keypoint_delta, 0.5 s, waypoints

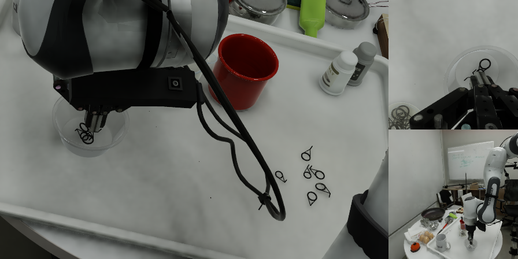R 45 657 519, -1 100 -3, -98 -2 -18, 1. Camera 705, 21 76 61, 97 -26 0

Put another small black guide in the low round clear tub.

R496508506499500507508501509
